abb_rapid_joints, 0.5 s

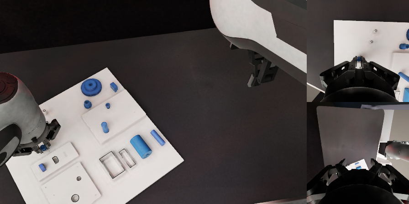R joints 0 -40 0 -152 -1 113 44, 339 -252 316, 2 -1 -100, -100 -3 -2, 85. L joints 16 7 -14 -160 44 173 -113, 383 215 39, 12 6 -99, 45 -90 0, 13. Camera 1 -6 797, 51 -10 -85, -20 -98 0
T_ROB_R: MoveAbsJ [0.4,-40.5,-0.1,-152.3,-0.9,113.3,43.9], vmax, fine, tool0;
T_ROB_R: g_MoveTo 85.0;
T_ROB_L: MoveAbsJ [16.1,7.5,-14.4,-160.1,44.2,172.6,-113.2], vmax, fine, tool0;
T_ROB_L: g_MoveTo 12.5;

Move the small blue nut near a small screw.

T_ROB_L: MoveAbsJ [27.7,8.0,-29.2,-158.8,14.2,165.1,-85.6], vmax, fine, tool0;
T_ROB_L: g_MoveTo 0.0;
